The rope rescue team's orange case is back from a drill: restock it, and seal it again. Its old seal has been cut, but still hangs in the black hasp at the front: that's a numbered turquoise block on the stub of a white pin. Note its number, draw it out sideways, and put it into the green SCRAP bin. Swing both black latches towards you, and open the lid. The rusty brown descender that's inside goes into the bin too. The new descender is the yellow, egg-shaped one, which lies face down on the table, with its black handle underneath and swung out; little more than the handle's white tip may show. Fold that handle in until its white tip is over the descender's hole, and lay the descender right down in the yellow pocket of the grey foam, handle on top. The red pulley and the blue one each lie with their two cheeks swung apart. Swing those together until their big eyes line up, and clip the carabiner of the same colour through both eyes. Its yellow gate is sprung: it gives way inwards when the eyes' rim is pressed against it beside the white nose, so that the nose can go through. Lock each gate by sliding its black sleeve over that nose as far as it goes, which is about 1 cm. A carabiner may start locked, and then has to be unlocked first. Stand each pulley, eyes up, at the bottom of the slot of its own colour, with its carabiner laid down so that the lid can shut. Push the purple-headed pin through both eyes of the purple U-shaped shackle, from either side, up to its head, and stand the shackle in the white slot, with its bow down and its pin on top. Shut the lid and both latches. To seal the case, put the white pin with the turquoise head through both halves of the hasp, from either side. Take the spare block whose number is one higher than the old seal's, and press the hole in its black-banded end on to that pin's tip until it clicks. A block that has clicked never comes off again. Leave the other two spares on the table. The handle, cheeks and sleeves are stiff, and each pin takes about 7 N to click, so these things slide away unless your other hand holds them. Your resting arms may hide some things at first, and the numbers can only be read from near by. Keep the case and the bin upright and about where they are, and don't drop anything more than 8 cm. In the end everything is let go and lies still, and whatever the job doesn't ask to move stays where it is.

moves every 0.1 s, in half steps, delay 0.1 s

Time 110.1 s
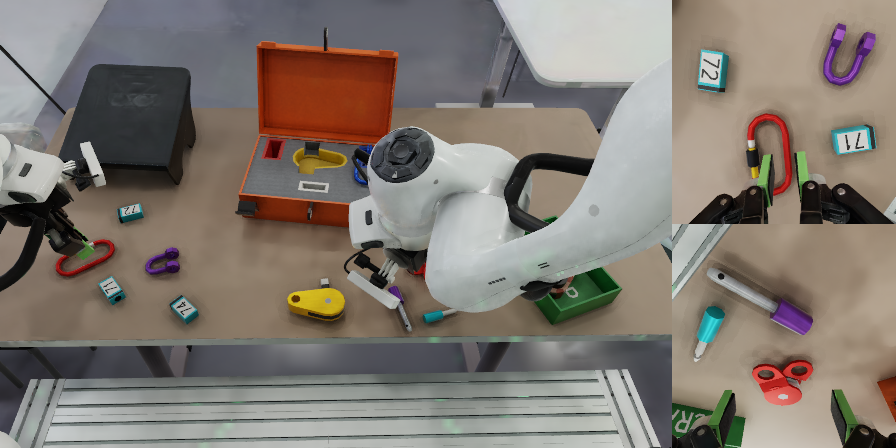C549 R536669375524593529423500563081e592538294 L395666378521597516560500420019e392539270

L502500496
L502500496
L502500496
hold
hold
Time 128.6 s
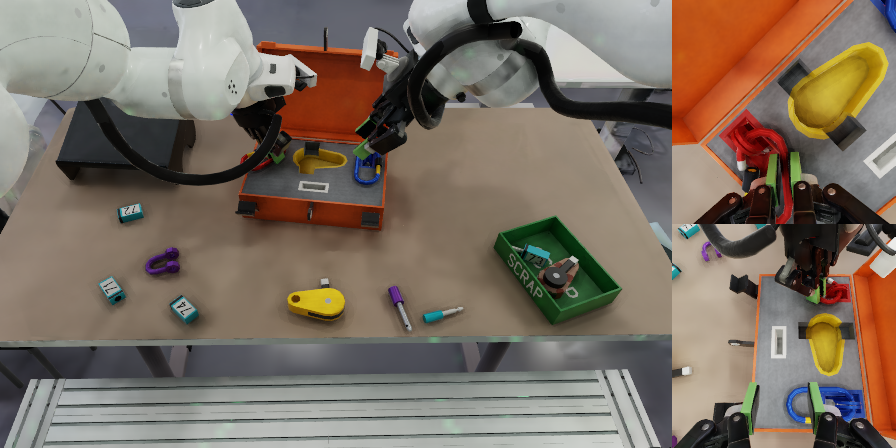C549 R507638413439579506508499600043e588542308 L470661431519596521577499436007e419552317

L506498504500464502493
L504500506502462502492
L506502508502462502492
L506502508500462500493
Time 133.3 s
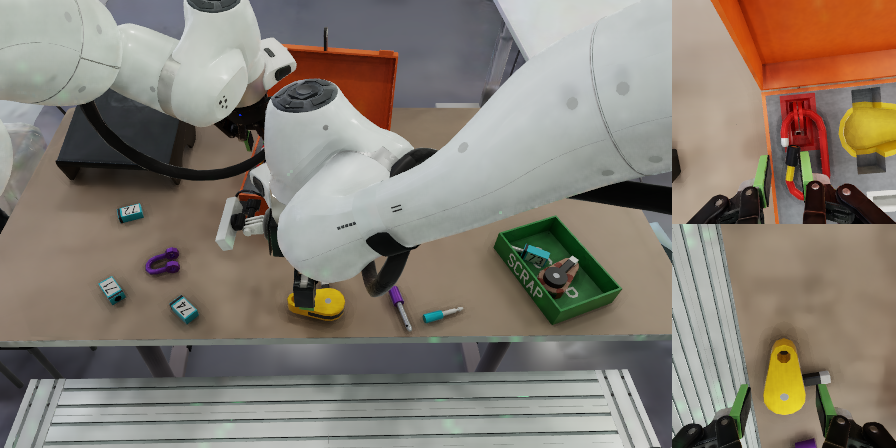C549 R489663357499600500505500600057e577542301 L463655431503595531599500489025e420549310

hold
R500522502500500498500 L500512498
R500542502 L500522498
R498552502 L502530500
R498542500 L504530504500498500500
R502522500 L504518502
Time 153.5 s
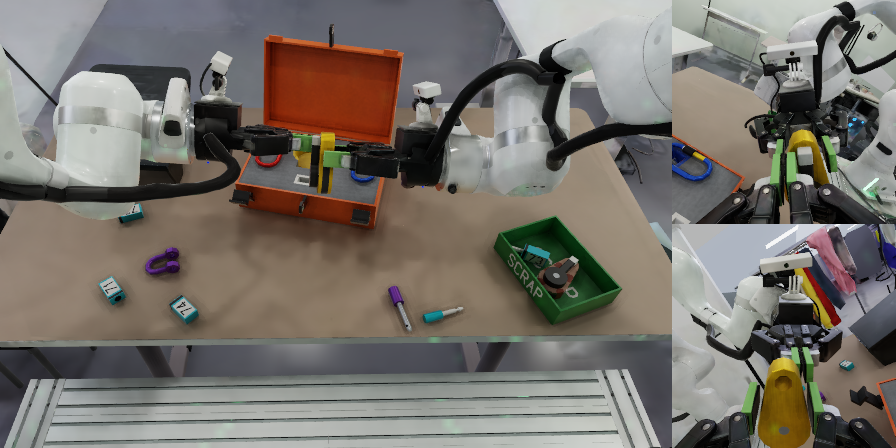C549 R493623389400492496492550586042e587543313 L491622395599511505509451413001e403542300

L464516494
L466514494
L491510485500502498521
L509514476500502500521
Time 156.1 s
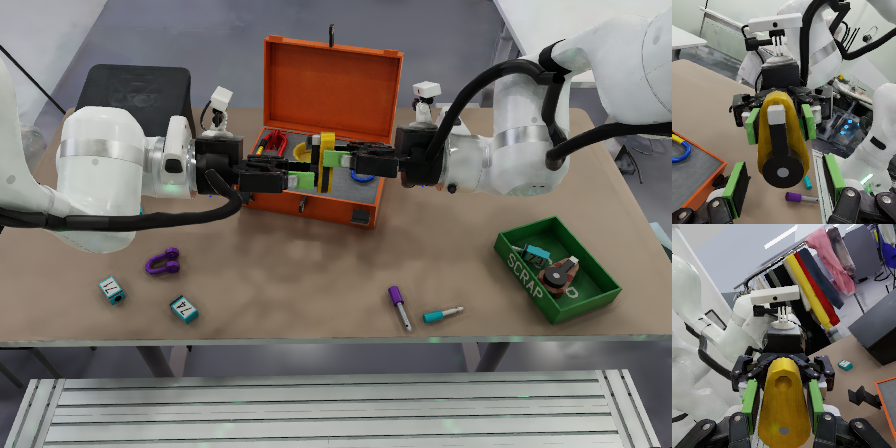C549 R493623390400492496493550586042e587544313 L493630386600508504508450414066e404542299

L514502503
L510502501
L504502502
L500502502500500500460
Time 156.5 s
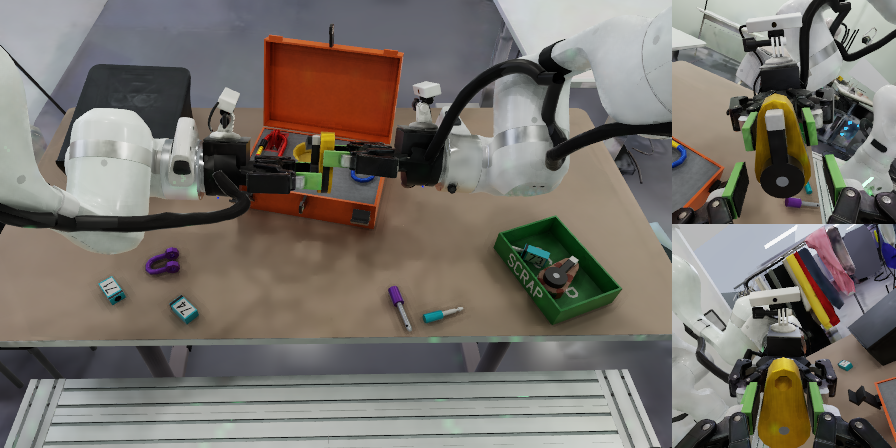C549 R493623390400492496493550586042e587544313 L495630386600507504507450414066e404542300

L500502500500500500460
L500500500500500500460
L500500500500500500460
L502500500500500498460
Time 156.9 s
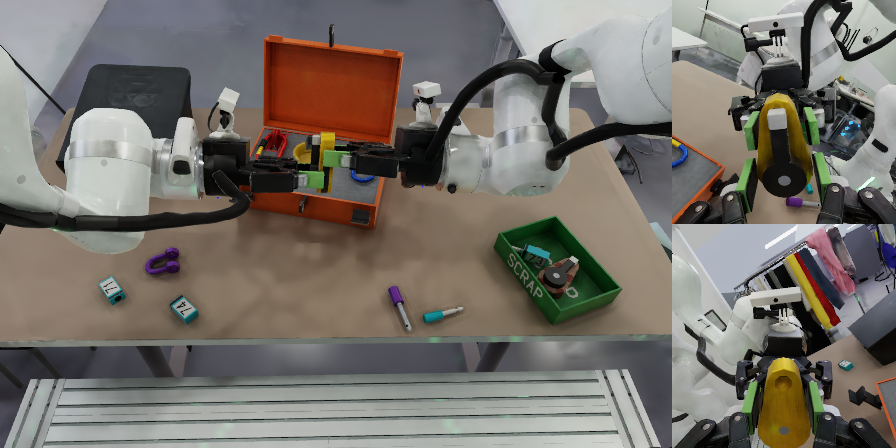C549 R493623390400491496492550586042e587544313 L495630386600507505508450414049e404542300

L502500500500500498460
L500500498500502500460
hold
hold
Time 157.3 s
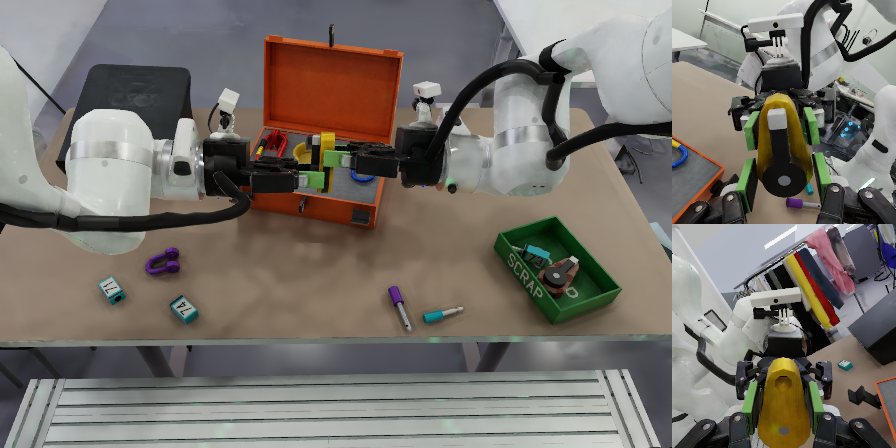C549 R493623390400492496493550586041e587544313 L495630386600507504507450414049e404542301

hold
hold
R500500500500500500517 L500500498
R500500500500500500517
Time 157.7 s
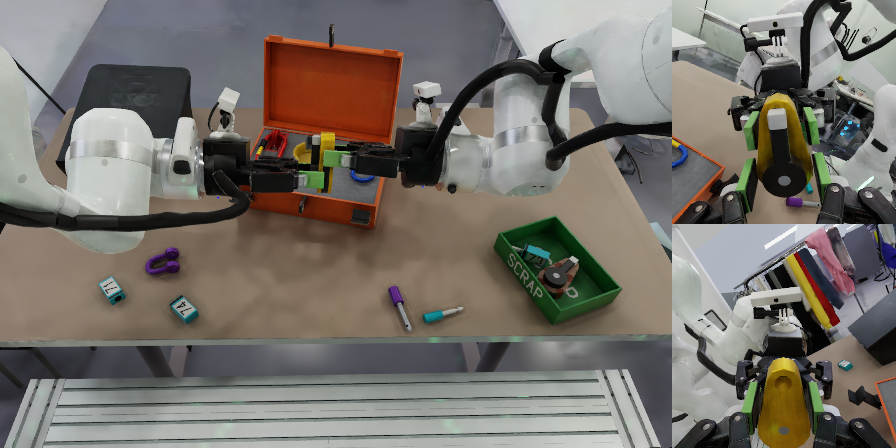C549 R493623390400491496493550586041e587544313 L495630386600507504507450414049e404542301

R500500500500500500517
R502500500500500500512 L500498504
R502502498 L498498506
L500498504
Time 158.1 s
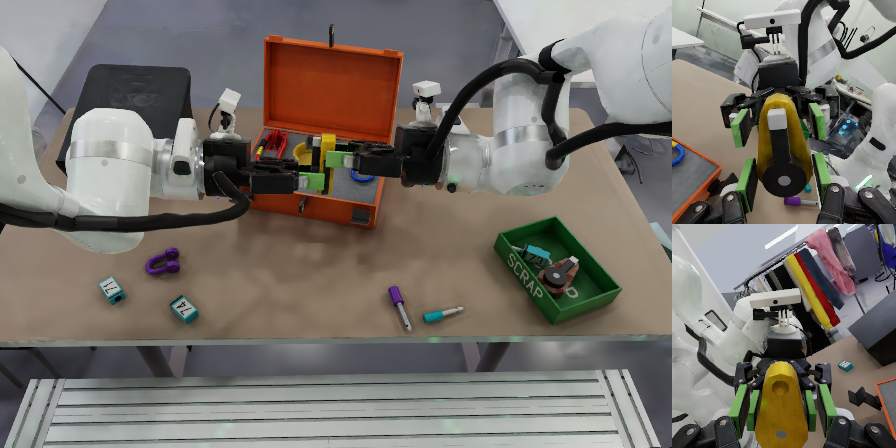C549 R493623390400491496492550586059e587544313 L495630385600507504507450414049e404542301

hold
hold
R530502502 L476500505502498502490
R558504501 L450500507504500506490
R558516493493500486500 L457510520509502520490
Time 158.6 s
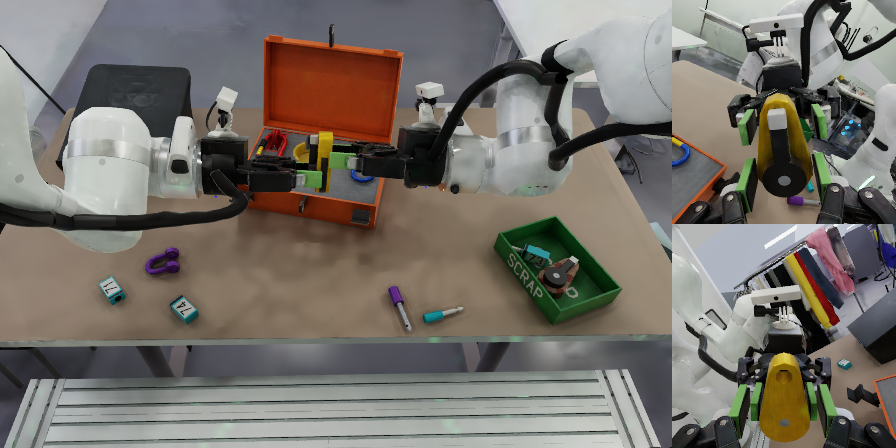C549 R496624390400492496493550586059e588543312 L492630387600508505508451414049e404542300

R533526482488500469500 L486516531514504531490
R507528474486500461495 L512520543516504537490
R511526477486502463495 L506520540514506535490
R519534479484502465493 L494524542512506535490
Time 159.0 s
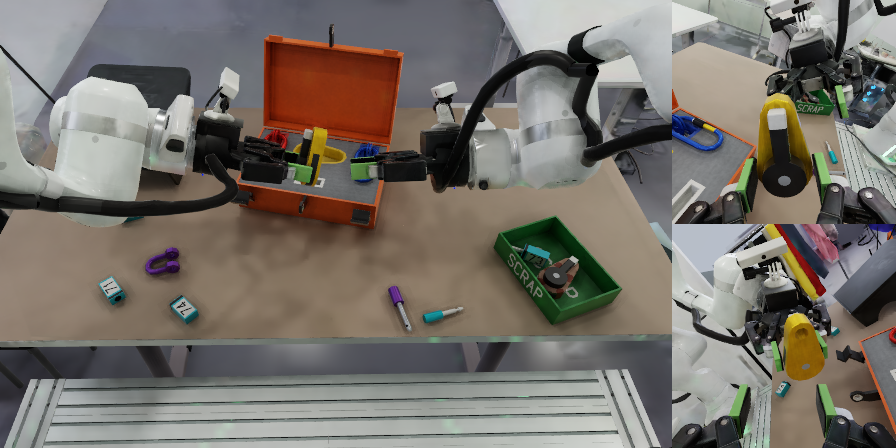C549 R503629387401512497504557582056e594540305 L489633393596529505516463409049e403541298

R515534479484502465500 L498524542512508535490
R513530479486504465495 L502522542514508537490
R515530479486506465500 L500522542514508537490
R517530479488508463495 L498524542512510537490
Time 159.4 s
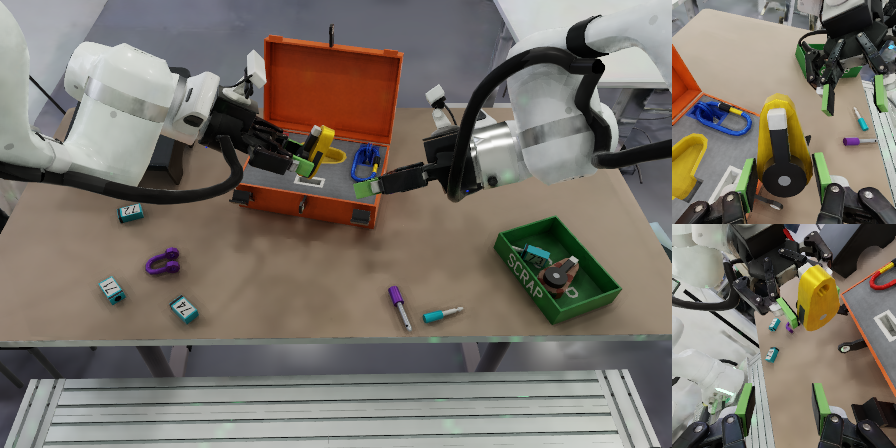C549 R507637382408539497524563574048e599538297 L488638403583555505519479404049e406543302

R517530479488508463500 L500524542510512535490
R515530479488508465500 L498524544510512535490
R515530479486508465500 L498522544510512535490
R517532481488510463495 L498522542510512537490
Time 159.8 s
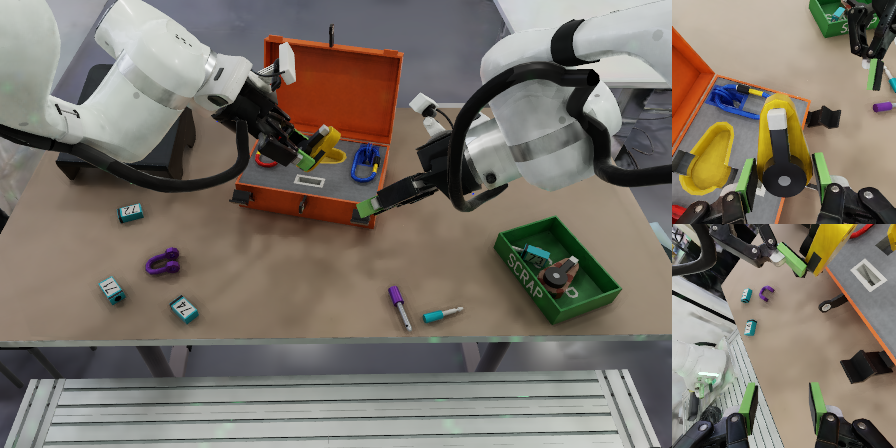C549 R510643378420561497544561565045e601537291 L488642411568573504514492401049e409545307

R517530479490510463495 L498522544508514536490
R517528479490512465494 L496522544506514536490
R519530479490514465500 L496522544506514536490
R519530481492514464495 L496520544506516536490
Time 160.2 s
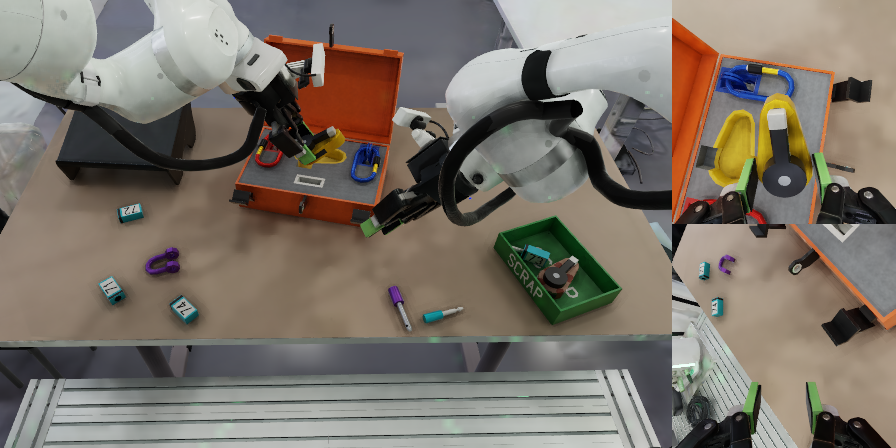C549 R514650374438579498564552556038e601537288 L487646420547588503505501400049e414549314

R519530479494514464500 L496522544504516536490
R519528481494514464500 L494520546504516536490
R519528481494516464500 L494520546504516536490
R519528483496516464500 L498520544502516536490
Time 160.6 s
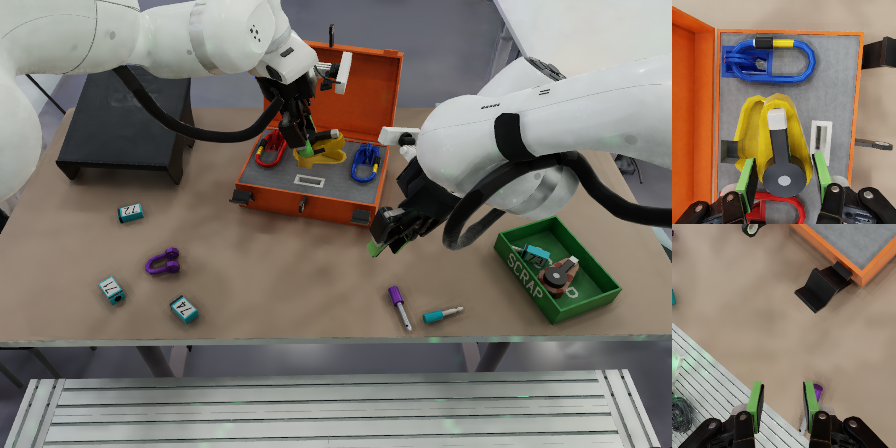C549 R517656370460592499581536546035e599537287 L487651428524597502492504400049e421557323

R519532483496516464500 L496520544500516536490
R517528487498514468500 L496526536499512528490
R511520491499510476500 L497526524499508518490
R508514494499508482500 L495526516499506512490
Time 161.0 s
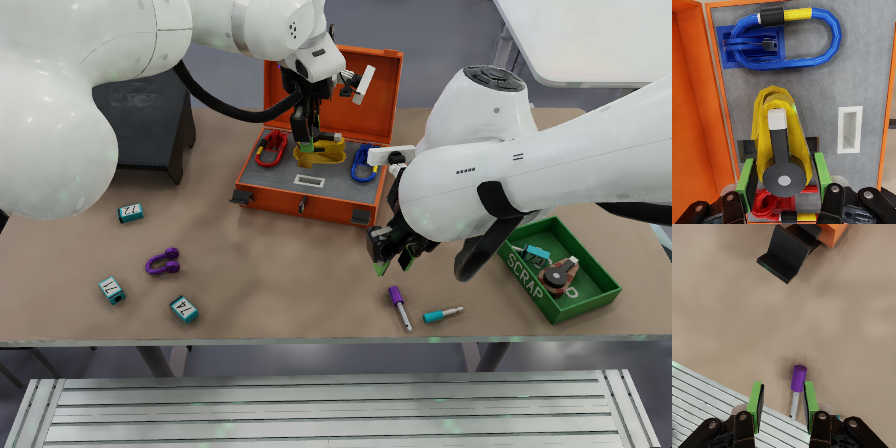C549 R521662366481598500591518537035e596537287 L487656435505600501483501402049e428566330

R508512496499508486500 L493518512499504510490
R504510496501508486500 L496508506500502506490
R504510494501506486500 L498504504
R504512494501506486500 L496502500
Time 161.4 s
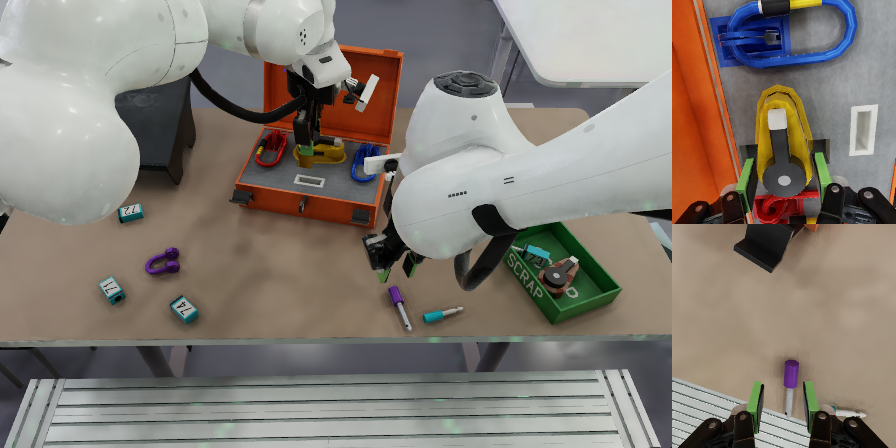C549 R522664365490600500594509533035e594537288 L486658436501600500481501402049e430569332

R504512496499506486500 L496502500
R506512496501506486500 L496502500
R502506498501504490500 L496502500
hold
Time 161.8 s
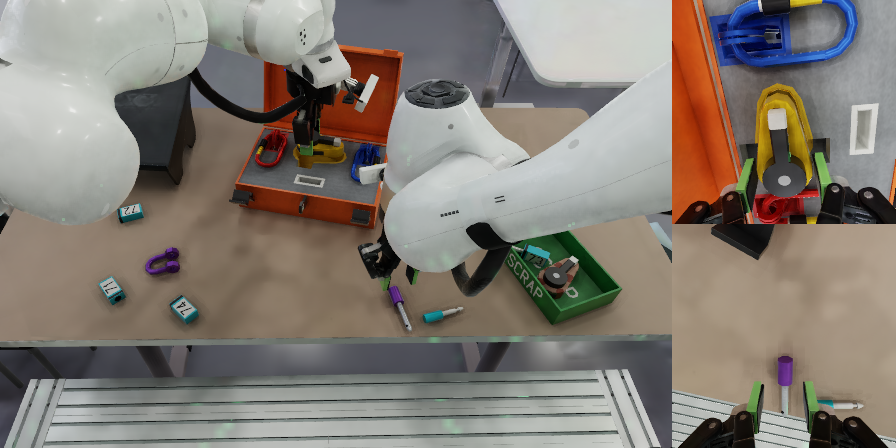C549 R524666363500600500596500529035e592538290 L486658436501600501481501402049e430569332

hold
hold
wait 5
R500520500 L500510502
R500536500500502502500 L502518502500502498490
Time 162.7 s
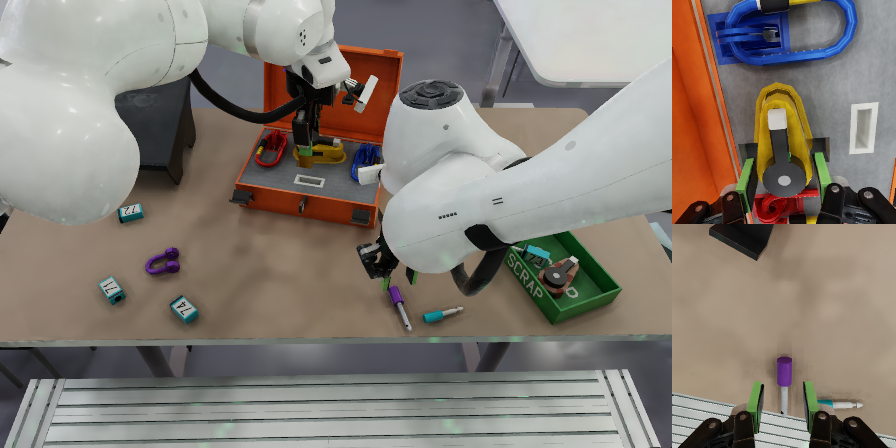C549 R524667363501600500596499529035e591538291 L486658436500600500481500402049e430569332

R500536502 L502520504
R502526502 L502518502
R500518500 L502514502
R500522500 L502516502
